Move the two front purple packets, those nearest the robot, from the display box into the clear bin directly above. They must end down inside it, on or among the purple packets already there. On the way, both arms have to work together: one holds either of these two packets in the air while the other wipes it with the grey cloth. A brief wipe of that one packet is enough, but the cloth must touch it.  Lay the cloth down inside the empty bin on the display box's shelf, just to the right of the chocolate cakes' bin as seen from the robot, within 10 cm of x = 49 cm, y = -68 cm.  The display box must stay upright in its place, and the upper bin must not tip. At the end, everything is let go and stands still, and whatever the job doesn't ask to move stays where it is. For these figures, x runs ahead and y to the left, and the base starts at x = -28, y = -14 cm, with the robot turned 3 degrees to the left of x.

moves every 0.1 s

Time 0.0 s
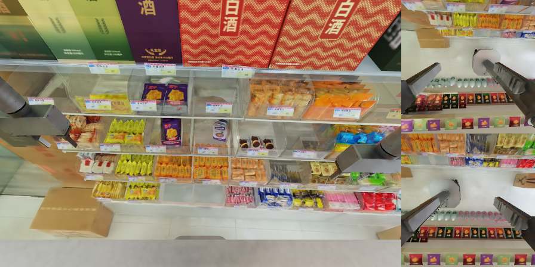C554 R614638309500600500600500499077e658594275 L395625328504600502600496499078e351582289 E500554

R494505506503499500500 L504508502502503501500 B500500502
R492510514506500499500 L509516504504506502500
R482518523511499499500 L516529508507510504500e502505500
R472524530516498500500e492509499 L523539511509515506500e506512500
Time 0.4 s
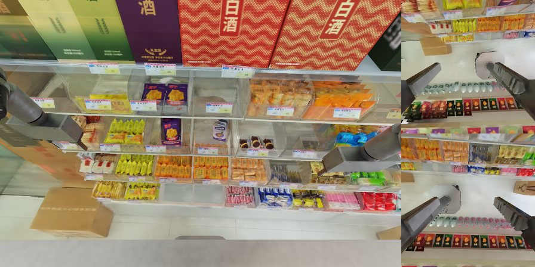C554 R606645316500599512600500502077e654598275 L399634331499600510599502488078e353585289 E500554

R465526534521497500500e488515497 L528545512512519507500
R460525536524496500500 L532549511514521508500
R454521531526496501500 L535548509515522509500
R451515529529496501500 L538545507515523509500e529548483
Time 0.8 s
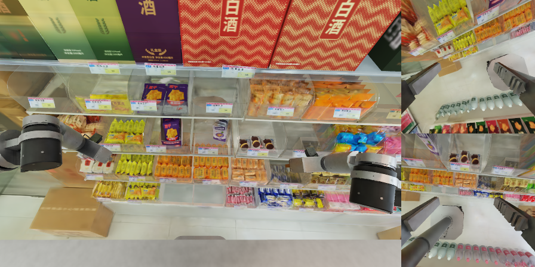C554 R587656330496588547600501507077e646608271 L413654337493594533589521459078e361599286 E500554

R449507519530496501500 L539540504516523509500e536562468
R448500510531496502500e470535472 L540536500516522508500
R448490505532496503500e470531470 L539533498515522508500
R449484499531496503500 L539529498515523509500
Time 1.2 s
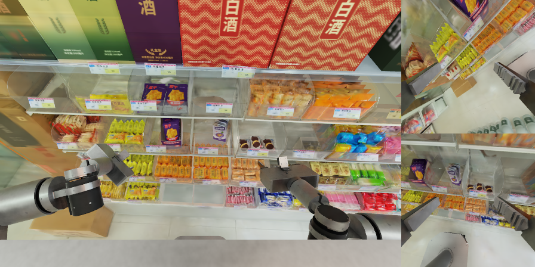C554 R563655333488558581599501513077e634621261 L429669339496582557566545440078e374621270 E500554

R448475496531495503500 L540527496516523509500e523532451
R450469493531495504500 L540526495516523508500e518524455
R455467490528495504500 L539523493515522508500
R460466488525496503500 L539521492516522509500
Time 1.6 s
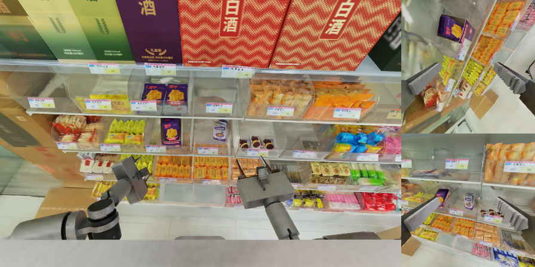C554 R542644329479518596598500521077e621626257 L445680337509566575536568436078e380630255 E500554

R473473491518498503500 L540518492516523510500e510509477
R484482493511498502500 L539517491515523510500
R494490497506499501500 L536512492515521508500
R500495501 L532509492514519508500e508503492
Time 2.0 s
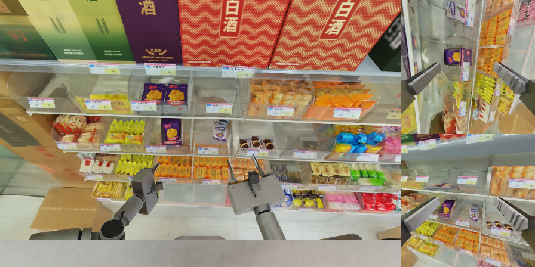C554 R535638326477505597597500523077e615627258 L461687334528550582504585447078e383632250 E500554

R502498502 L523505493509513505500e509504490
R503498501 L515503495506508503500
R502497501 L508501498503504502500
R502498502 L503499500
